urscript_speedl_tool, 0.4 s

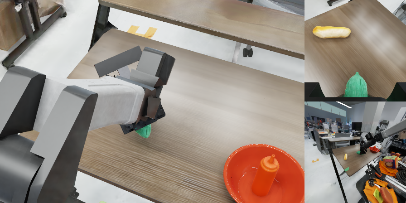R -29 649 515, -17 72 67, 90 -16 41, 39. Camera 698, 0 75 66, 100 0 0

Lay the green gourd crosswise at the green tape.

speedl(in_tool([0.045, -0.083, 0.034, 0.28, 0.08, -0.28]), a=5)
rq_move(255)
